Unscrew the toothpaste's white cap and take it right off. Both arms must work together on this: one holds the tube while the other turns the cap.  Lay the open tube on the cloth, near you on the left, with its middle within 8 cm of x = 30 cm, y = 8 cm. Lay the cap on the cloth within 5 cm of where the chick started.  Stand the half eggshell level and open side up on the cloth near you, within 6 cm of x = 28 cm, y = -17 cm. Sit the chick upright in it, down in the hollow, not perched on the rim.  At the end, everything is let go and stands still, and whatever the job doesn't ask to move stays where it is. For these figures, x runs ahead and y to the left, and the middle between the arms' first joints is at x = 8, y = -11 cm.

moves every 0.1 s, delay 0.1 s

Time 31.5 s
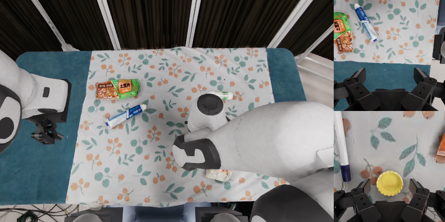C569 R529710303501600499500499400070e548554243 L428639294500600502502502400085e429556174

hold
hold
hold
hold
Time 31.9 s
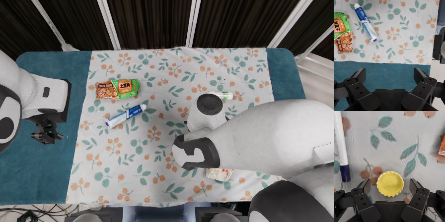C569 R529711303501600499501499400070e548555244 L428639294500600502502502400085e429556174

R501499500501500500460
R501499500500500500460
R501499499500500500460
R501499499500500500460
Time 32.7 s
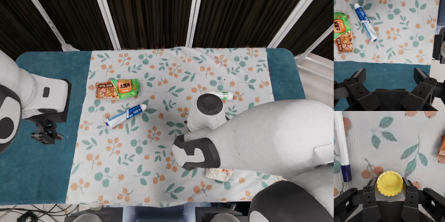C569 R529711303501600500501500400043e548555244 L428639294500600502502502400085e429556174

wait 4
R501496498
R501492498
R499481496
R496471495
R489459485
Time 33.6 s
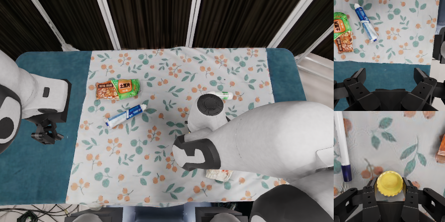C569 R529709303501600500500500400043e548554241 L428639294500600502502502400085e429556174

R482450476
R471451461
R463456449
R456471438
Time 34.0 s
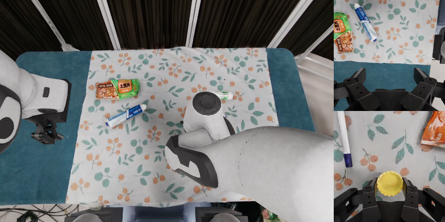C569 R521697296500600500500500400043e547550225 L428639294500600502502502400085e429556174

R453484432
R456502435
R460515441
R469526455
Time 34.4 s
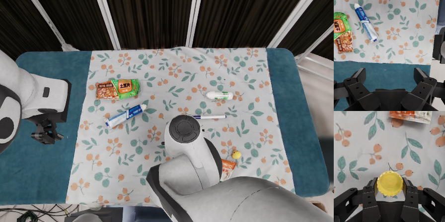C569 R507695277501600500502500400043e546548212 L428639294500600502502502400085e429556174

R476533468
R483536481
R488537490
R491531496
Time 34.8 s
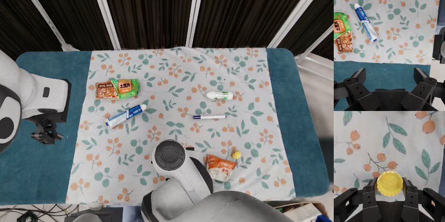C569 R503702270502600502502502400043e543549215 L428639294500600502502502400085e429556174

R493526499497502501490
R493518501498502502490
R491513503
R492508504
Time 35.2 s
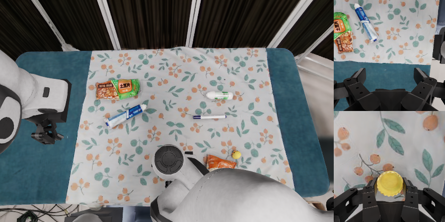C569 R503709268502600501501501400043e540550226 L428639294500600502502502400085e429556174

R493505505
R493503505
R494503506
R494502506499500501528
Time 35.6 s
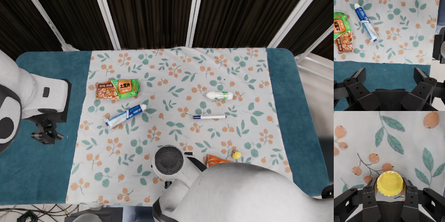C569 R502710268501600501501501400043e540551228 L428639294500600502502502400085e429556174

R494503505499500501528
R495503504499500501528
R496503502499500500521
R497502501499500500512
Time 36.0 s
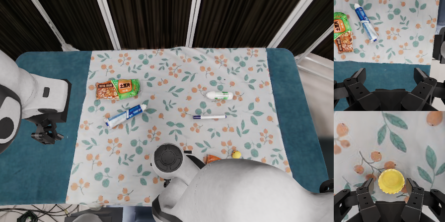C569 R501710269501600500500500400063e540551229 L428639294500600502502502400085e429556174

hold
hold
hold
R501499499
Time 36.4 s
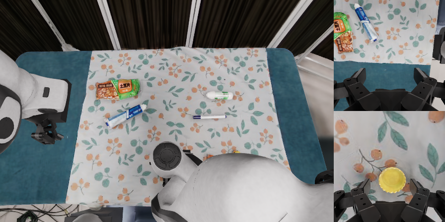C569 R501711269501600500500500400070e540552231 L428639294500600502502502400085e429556174

R501499499
R501499499
R501499499
R501499499
R501499499
R501499499
R501499499
R501499499
R501499499
R501499499
R501499499
R502499499
R502499499
R502499500
R501498500
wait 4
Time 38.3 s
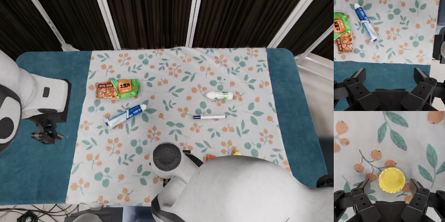C569 R501710269501600500500500400070e540551230 L428639294500600502502502400085e429556174

hold
hold
hold
R500497500
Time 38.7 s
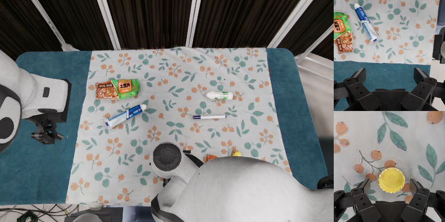C569 R501710269501600500500500400070e540551230 L428639294500600502502502400085e429556174

R500493500
R501482501
R503472502
R513458504501497500486 L502504502500499500475
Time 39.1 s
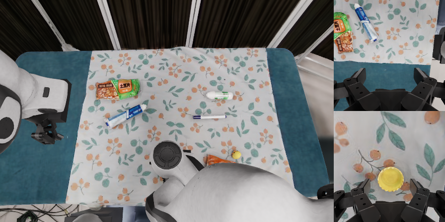C569 R501708269501600498499498400070e540550225 L428639294500600502502502400085e429556174

R521448506502495500486 L505508505500498500475
R537445509503492500489 L512520512500495500478
R552445512504490500500 L520532519500492500487
R567455513504488501500 L531550529499489500500
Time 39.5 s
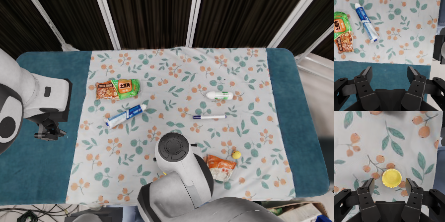C569 R506696270501600497505497400056e545549205 L428641295500600502504502400061e429556176

R577464514503487501500 L539563535499486499500
R589477518504486500500e386570400 L544573540498484499500
R601485521504485498500e368573435 L547577542498483499500
R611495524504484497500e376558482 L548579543498483499500
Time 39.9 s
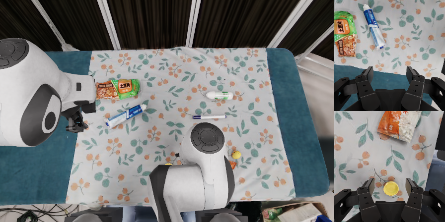C569 R521687273498600497515497401056e539556182 L438655304499600503516503401060e431551191

R615501524504484496500e405531527 L548577545498482498500
R609511521503484497500e445499568 L548574547498482498500
R595520517500485499500 L548573548498483498500
R570527515499487500500 L542566545498485499500
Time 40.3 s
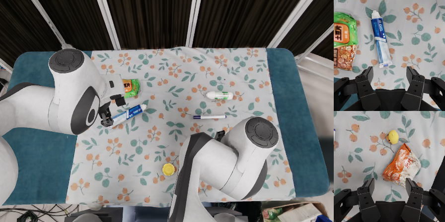C569 R557687279502600501532501405056e514564186 L452678316500600502534502406060e433549219

R551533514499489501500 L537559541498487499500
R531529514498491502500 L529545532499490499500
R517524515499493503500 L521533525500492499500
R507515515499495503500 L514520517500495500500
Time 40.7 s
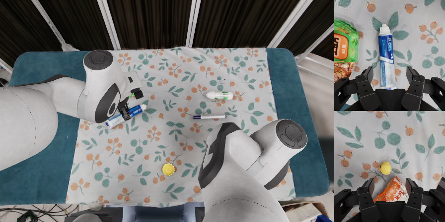C569 R570693280503600500539499408056e517557204 L459692323500600499543499410060e434553238

R502509514500497502500 L508511511501497500500
R501505512 L506505508
R502502510 L504503506
R503502509 L504503504
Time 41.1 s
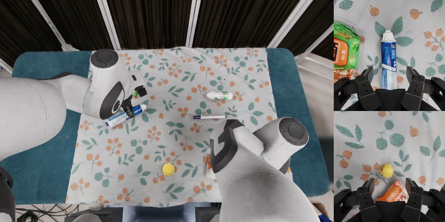C569 R571696281500600500541500409056e523554212 L461694326501600499545499411060e435555244

R504501508 L503504504
R503502507 L503504503
R501502505 L502504502
R500502503 L501503502
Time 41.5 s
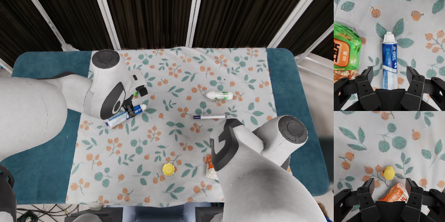C569 R572696283501600500543500410056e525553214 L462695327500600500546500411060e435555244

hold
hold
hold
hold
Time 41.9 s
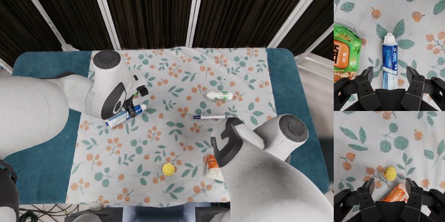C569 R571697283500600500543500410056e527553215 L462696327500600500546500411060e435556245

hold
hold
hold
hold
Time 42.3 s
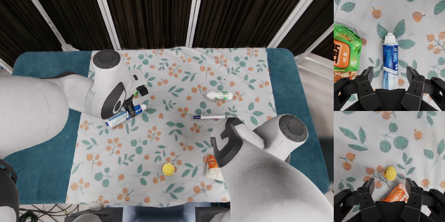C569 R571697284500600500542500409056e527553215 L462696327500600500546500411060e435556245

R501499499
R501499499
R501499499 L500503499
L500507498
R500503498 L500517498500499500500
R500507498 L500526498
R500508498 L500525497
R500515497 L500526497
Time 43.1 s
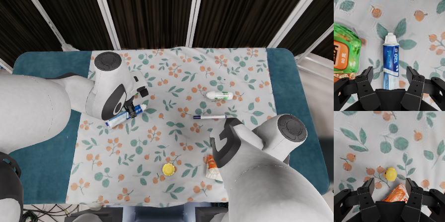C569 R572697284502600501542500409056e527553215 L462699327500600500546500411060e435557247

R500520497 L500523497
R499523497 L500519499
R498522497499501504500 L501515499
R496520498499501504500 L501512500
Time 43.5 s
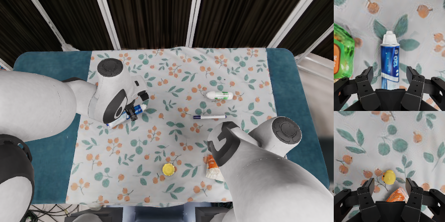C569 R573700283504600501543499410056e530552219 L462705327500600500546500411060e435559252

R496518499500501504500e533496526 L501511500
R496517500500501504500 L501510501
R496515501500501503500 L501510501
R496511502500501503500 L501508501
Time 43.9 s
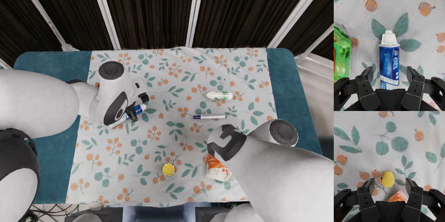C569 R573704282504600500543498410056e537551225 L462708326500600500546500411060e436561254

R496510502501501504500 L501507501
R496509502501501504500 L501507502
R496507502501501504500 L501505502
R496506501500501503500 L501504502
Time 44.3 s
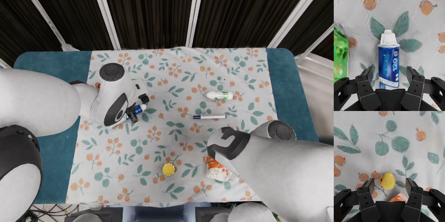C569 R573706283504600500543498410056e541551229 L462710326500600500546500411060e436561255

R496505501500501503500 L501503502
R496504501 L501502502
R497503501 L501502502
R497502501 L501502502
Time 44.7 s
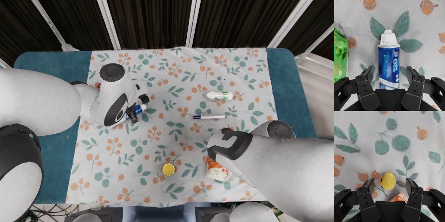C569 R572707283503600499543498410056e543551230 L462710326500600500546500411060e436562255

R498502501
hold
hold
hold
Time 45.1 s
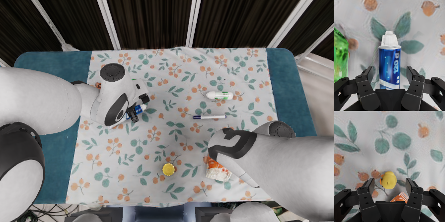C569 R571708283501600500542500409056e546550230 L462711327500600500547500412060e436562256

hold
R501499500500499500460 L500499500500500500460
R501499500500499499460 L500499500500500500460
R501499500500499499460 L499499499500500500460
